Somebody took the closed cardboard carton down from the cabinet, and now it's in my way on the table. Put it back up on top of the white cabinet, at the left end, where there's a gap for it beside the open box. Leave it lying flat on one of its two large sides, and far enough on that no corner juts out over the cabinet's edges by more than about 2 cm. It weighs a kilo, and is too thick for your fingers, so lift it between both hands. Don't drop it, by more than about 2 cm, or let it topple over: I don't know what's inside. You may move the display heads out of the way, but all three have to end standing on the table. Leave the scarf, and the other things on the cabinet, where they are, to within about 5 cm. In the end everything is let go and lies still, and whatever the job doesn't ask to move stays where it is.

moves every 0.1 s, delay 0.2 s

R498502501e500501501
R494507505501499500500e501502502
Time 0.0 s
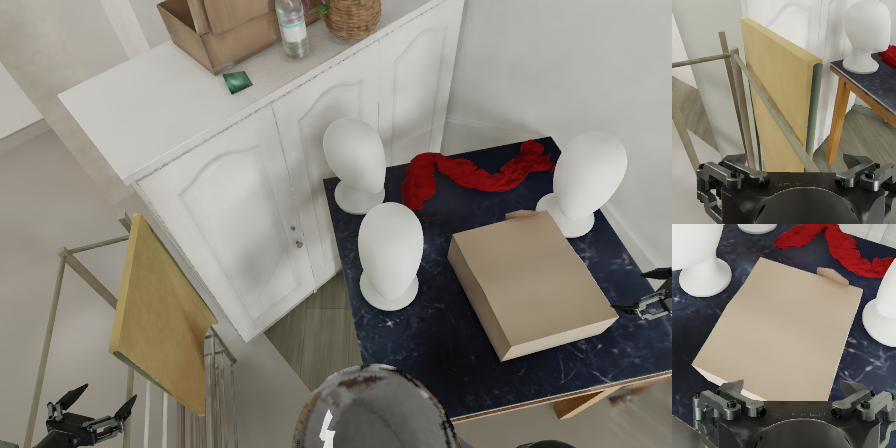C555 R631716348466584542579501561103e636664228 L378712307517557581598502478104e407685167

R487515510502497500500e501505505
R477522514503495500500e502507508
R469526518504493500500e502509510
R461529521506492501500e503510512
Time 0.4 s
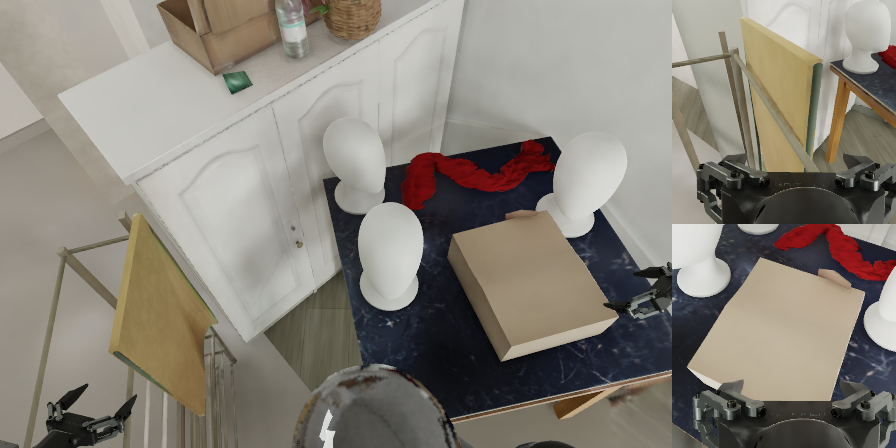C555 R629720351465583544578500562103e637665230 L378712307517557581598502478104e407685167

R452531523507492502500e503511514
R444531523507492502500e503511516
R436528523508492503500e503511518
R429525520509492505500e502511519
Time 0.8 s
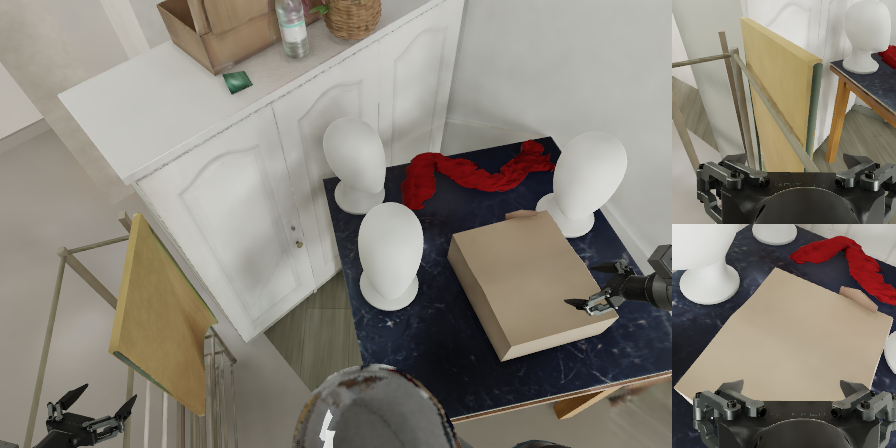C555 R613732362460578548572494569103e638669235 L378712307517557581598502478104e407685167

R425521516510493507500e502509519
R424516513510494508500e502507520
R424512507508496509500e502506522
R427507503507498509500e501505522
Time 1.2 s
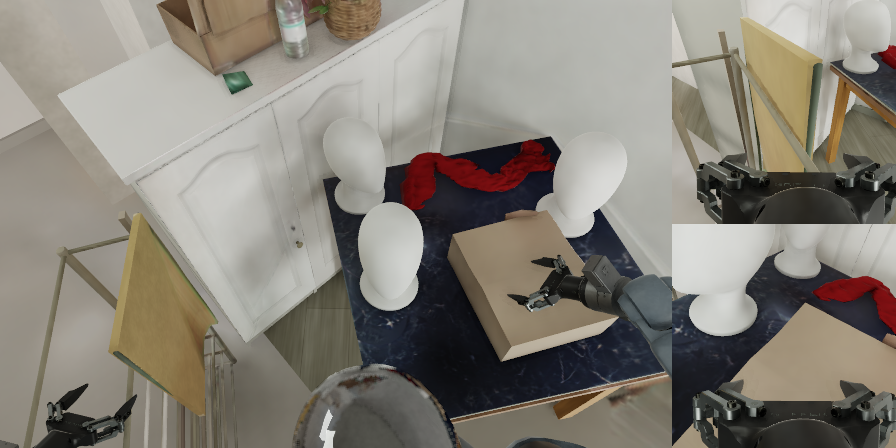C555 R586741372451568555566488574103e639673243 L378712307517557581598502478104e407685167

R431504498507499510500e501503521
R437501494505500510500e501501520
R446501490503502510500e500499519
R454498489503503509500e500498518
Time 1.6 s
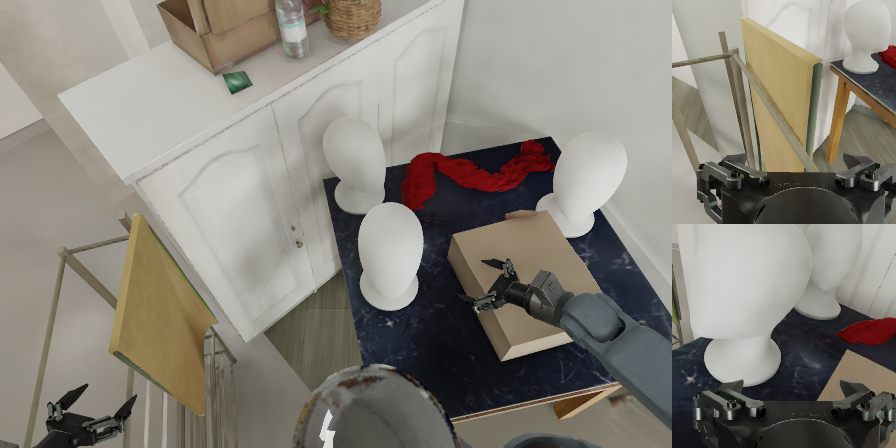C555 R559744375443554562567488573103e640675251 L378712307517557581598502478104e407685167

R463500487501504508500e500497516
R471499487500504507500e500496515
R478500488499505506500e500496512
R484501489499505505500e500497511
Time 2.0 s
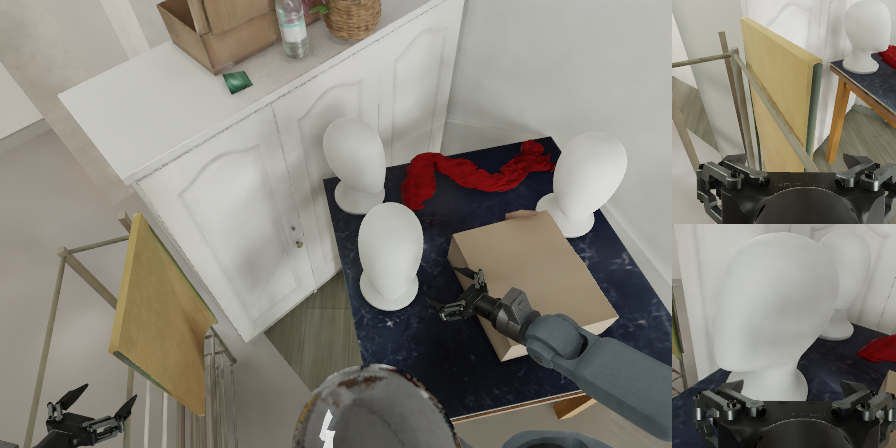C555 R542744372441544567573494568103e640674258 L378712307517557581598502478104e407685167

R488501491499504504500e500497508
R493501493498503503500e500497506
R495499496e500498503
R497499498e500499502
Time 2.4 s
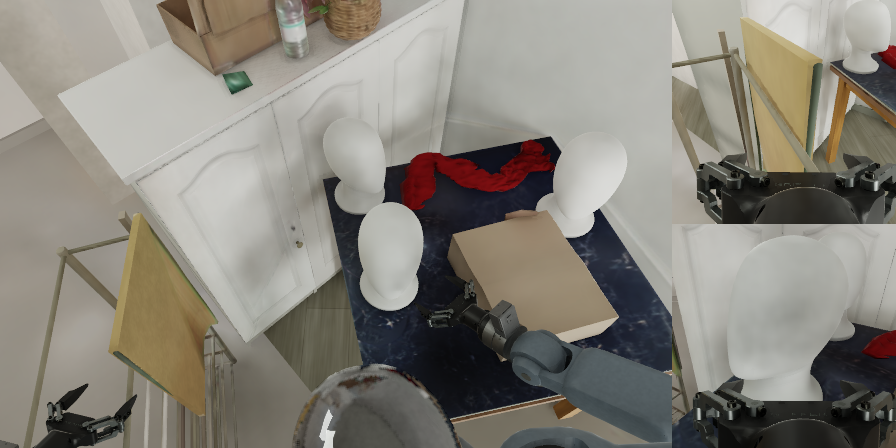C555 R537745369443541571578500563103e640673262 L378712307517557581598502478104e407685167

hold
hold
hold
hold
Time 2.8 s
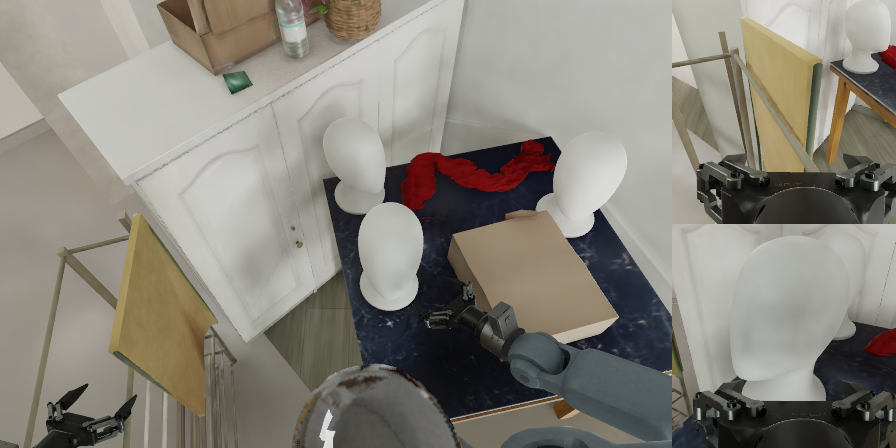C555 R536745368443541571578501562103e640674262 L378712307517557581598502478104e407685167

R498503501501501501500
R497507502502501502500
R498512505502502502500
R498514507503502502500
R497512505503502502500
R498513505502502502500
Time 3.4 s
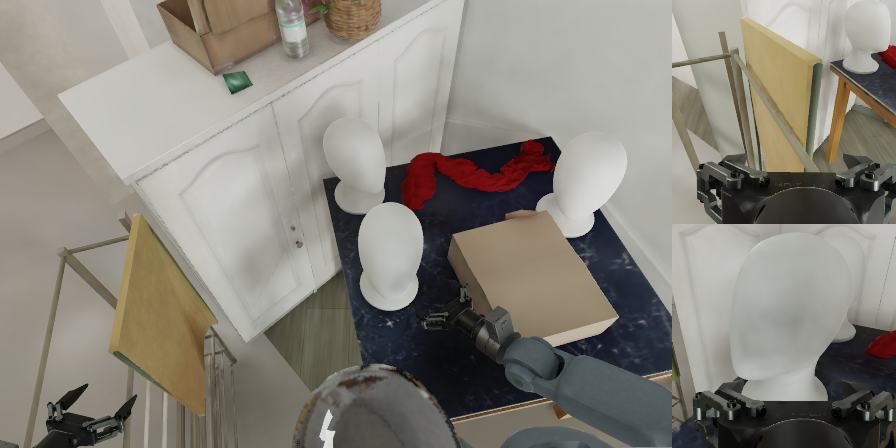C555 R535748369443538573579500561103e639682259 L378712307517557581598502478104e407685167

R497513506502502503500
R497514507503502503500
R497513506502502502500
R497513506502502502500
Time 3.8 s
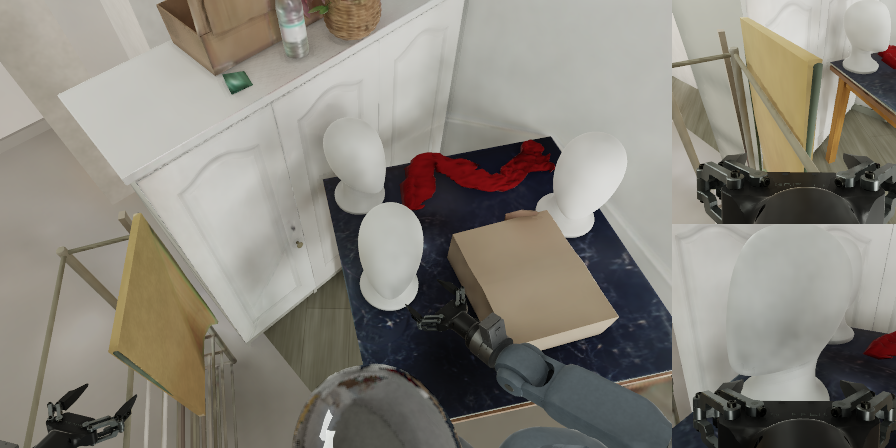C555 R533752371444533576581500559103e635693256 L378712307517557581598502478104e407685167

R495512507503501502500
R495514507502501502500
R496512508502501502500
R495511508502501502500
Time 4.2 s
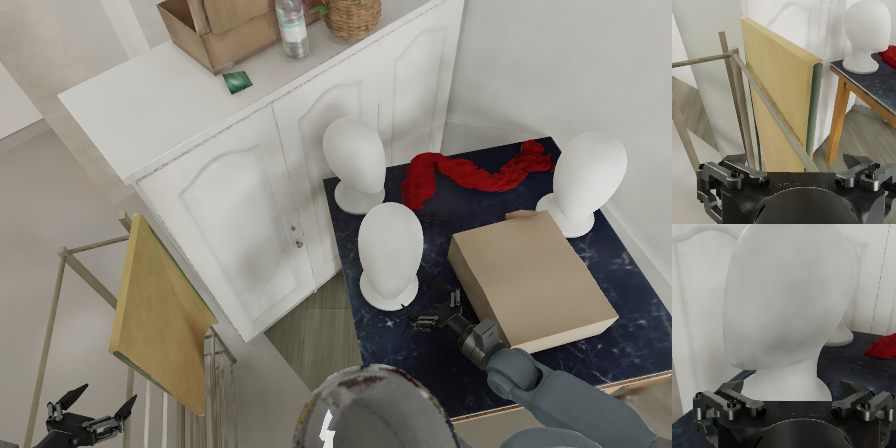C555 R531757374444528578582500558103e631702254 L378712307517557581598502478104e407685167

R494510509
R492509510501500502500
R493508510502499502500
R494508510
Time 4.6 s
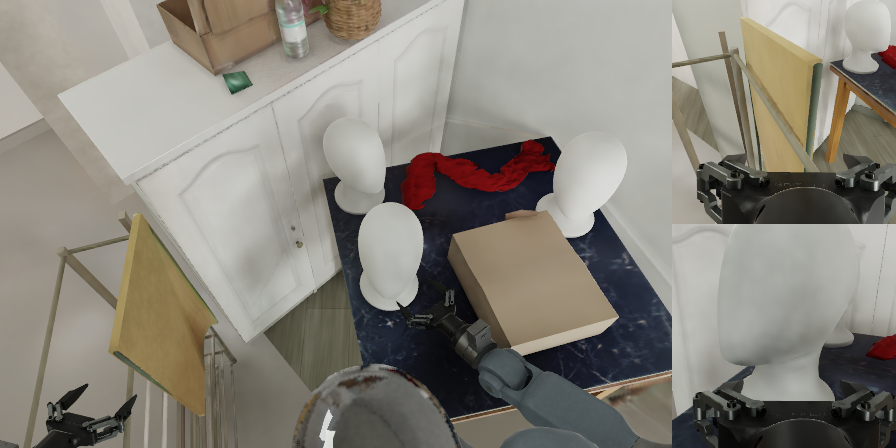C555 R529760377444524579582501557103e627710254 L378712307517557581598502478104e407685167

R493506511501499500500
R491504511
R492506511501499501500
R492505510
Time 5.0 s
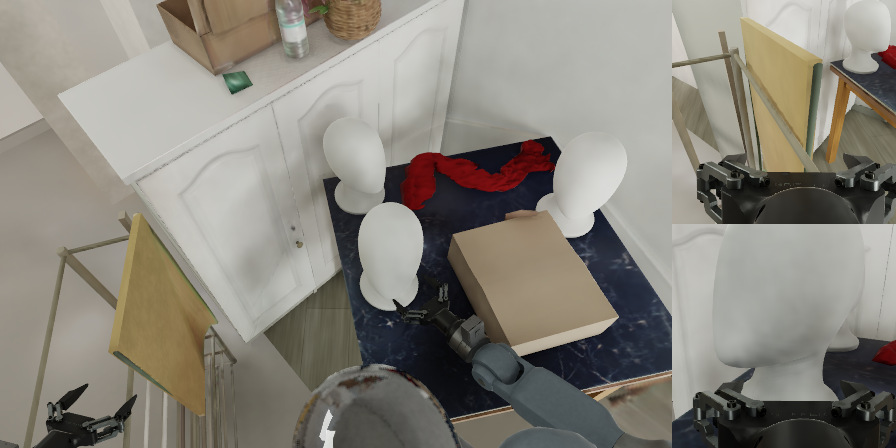C555 R525762381443522579581501558103e623715257 L378712307517557581598502478104e407685167

R493506511
R491505511500499500500
R491505510
R496504506
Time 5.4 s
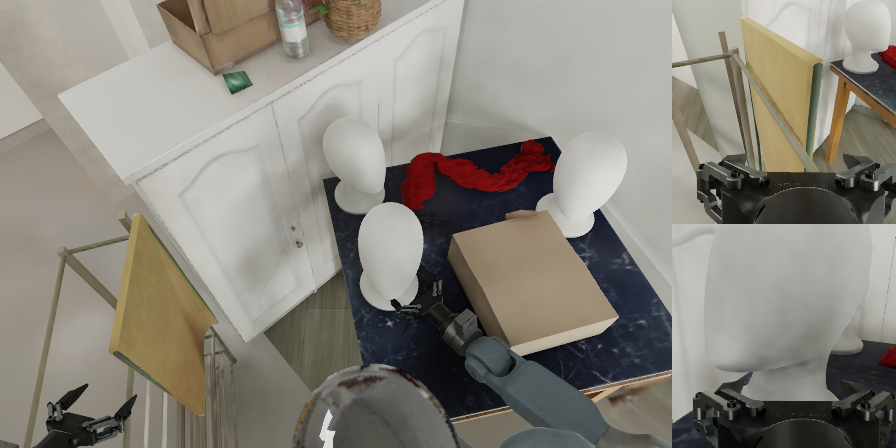C555 R522763386442520579580501559103e620719259 L378712307517557581598502478104e407685167

R496504505
R495505506
R493504507
R494504506
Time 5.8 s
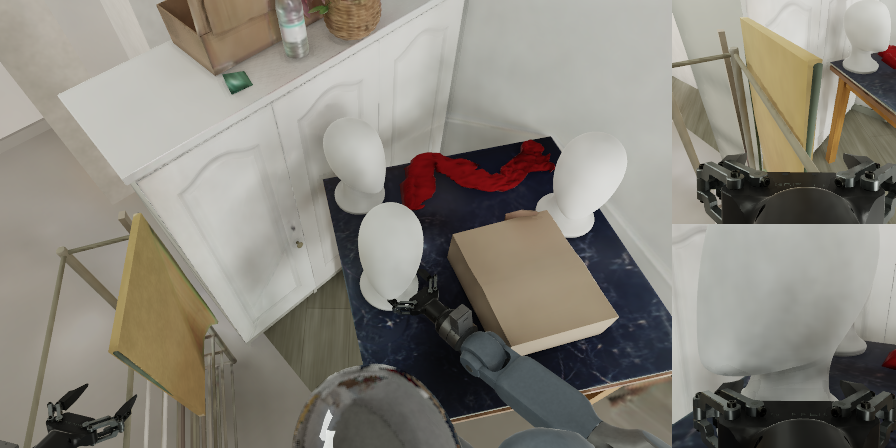C555 R520764389441520579580501560103e617722262 L378712307517557581598502478104e407685167

R495503506
R496504505
R497503504
R496504503
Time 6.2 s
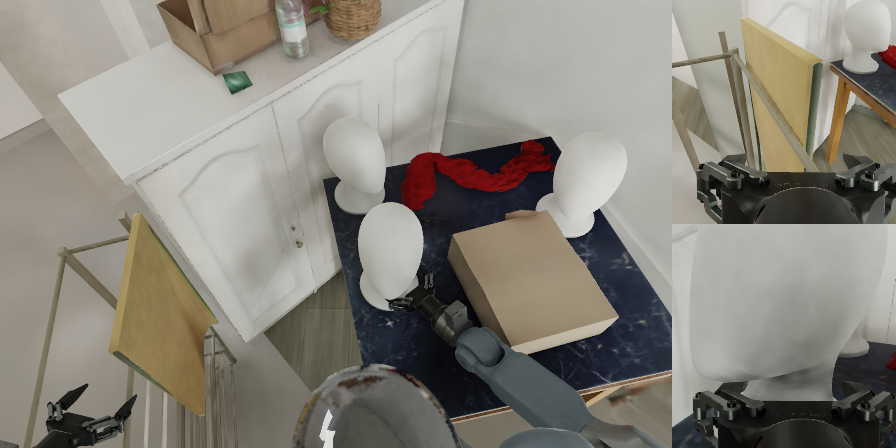C555 R518764392441520579580501560103e615724264 L378712307517557581598502478104e407685167

R496503503
R496503503
R497503503
R497503503
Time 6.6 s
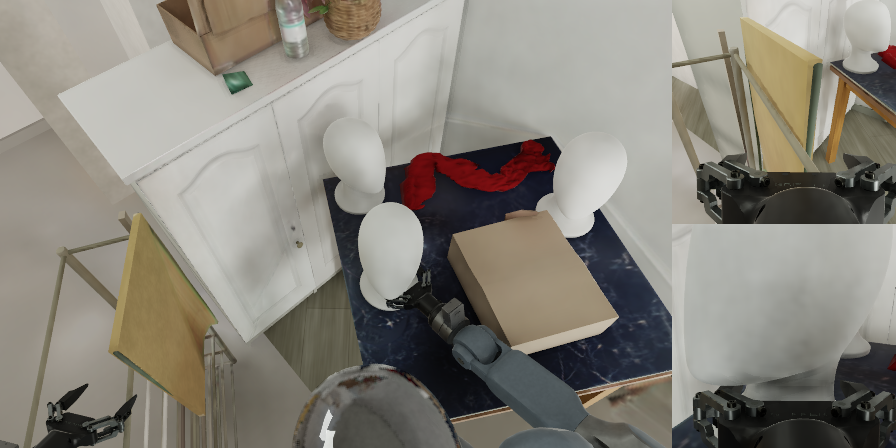C555 R517765393441520579580501560103e614725265 L378712307517557581598502478104e407685167

R497503503
R496503503
R496503503
R496504502
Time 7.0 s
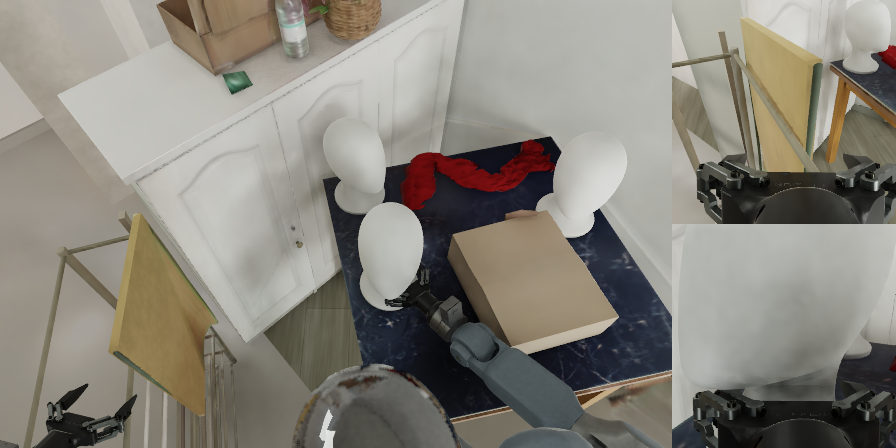C555 R516765395441520579580501560103e613726266 L378712307517557581598502478104e407685167

R497504503
R497503503
R497503503
R497503501
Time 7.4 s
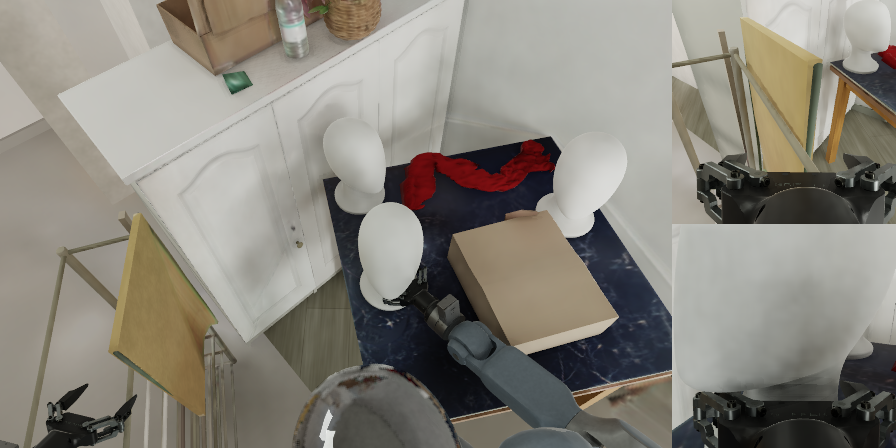C555 R515766396441520579580501560103e612727267 L378712307517557581598502478104e407685167

R498503500
R499502500
R500502500
hold
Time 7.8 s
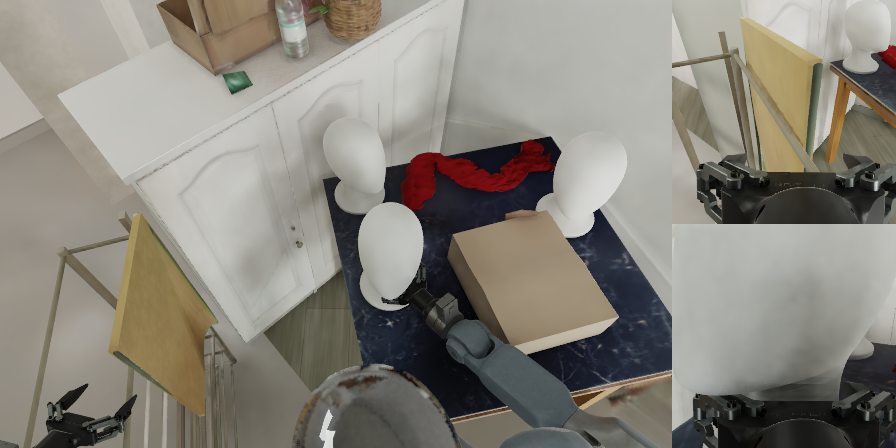C555 R514766397441520579580501560103e611727268 L378712307517557581598502478104e407685167

hold
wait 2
R500500500501499500460
R500500500501499500460
R501501501500500500460
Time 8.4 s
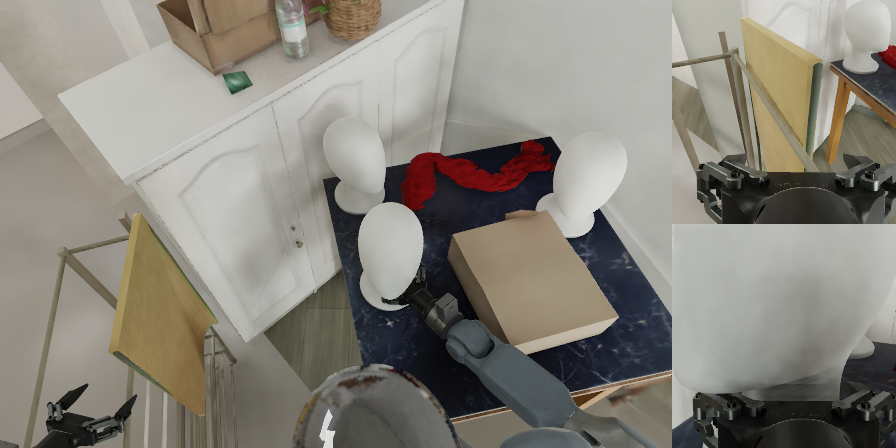C555 R514766396441520578580501560102e611727268 L378712307517557581598502478104e407685167

R501500501500500500460
R501500501500500500460
hold
hold
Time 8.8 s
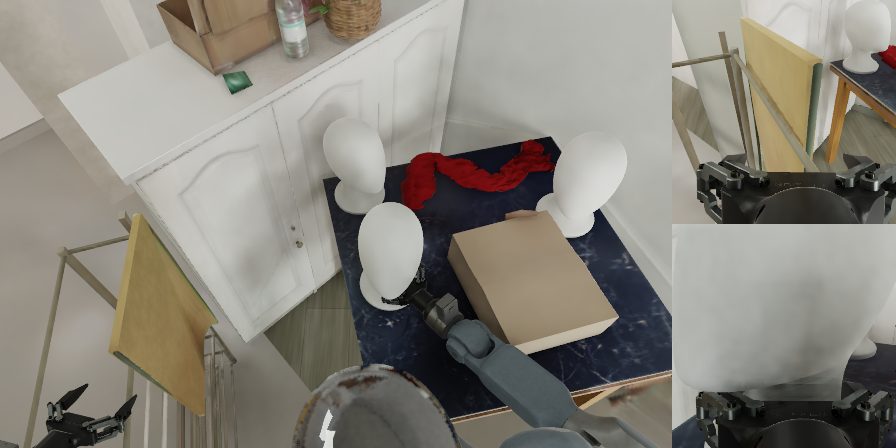C555 R514766396441520578580501561100e611727268 L378712307517557581598502478104e407685167

R501494500
R500487500
R501479492
R500471484
R499471478
R498473476
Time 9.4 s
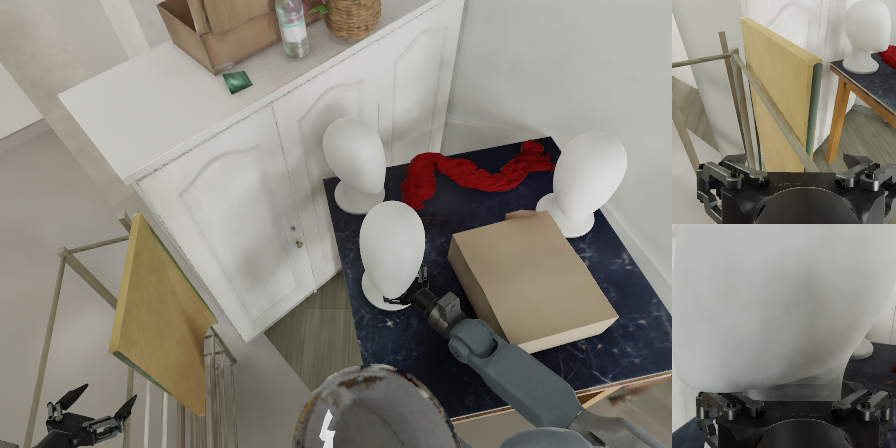C555 R515763395441522578580501560100e613725267 L378712307517557581598502478104e407685167

R498479480
R498482485
R499487493
R498490497
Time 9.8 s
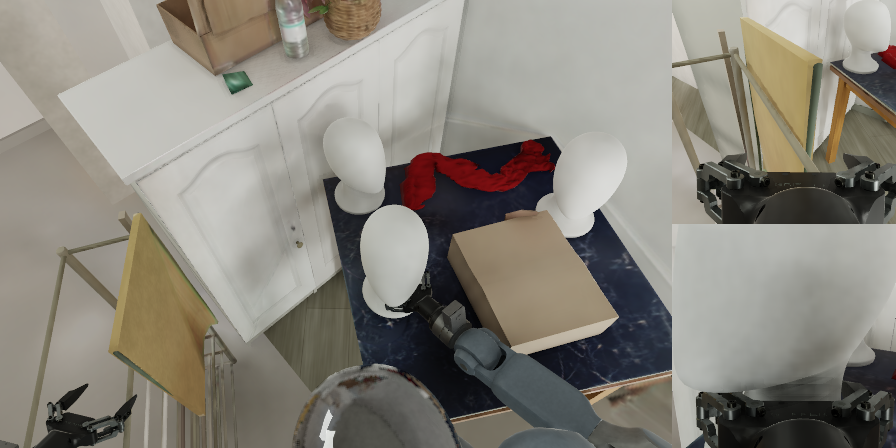C555 R515757387441521578580501560100e618721262 L378712307517557581598502478104e407685167

R498492499
R498492500
R498492500
R498492500
R498494500
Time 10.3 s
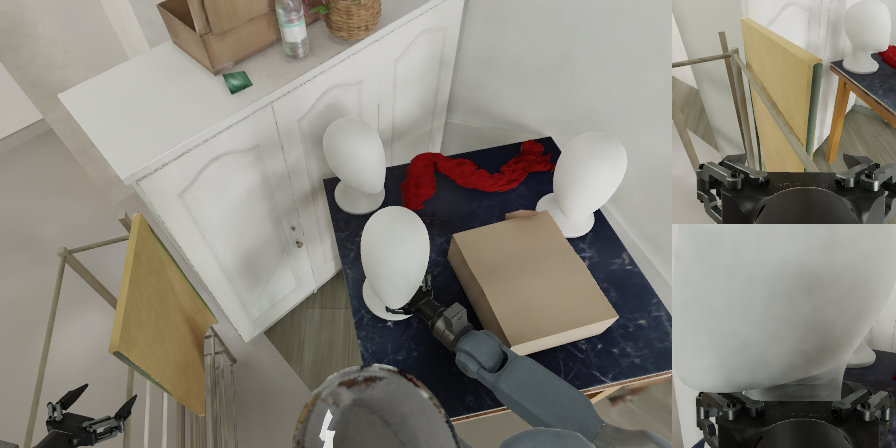C555 R515756385441521578580501560100e619720261 L378712307517557581598502478104e407685167

R499497500
R500498500
hold
hold
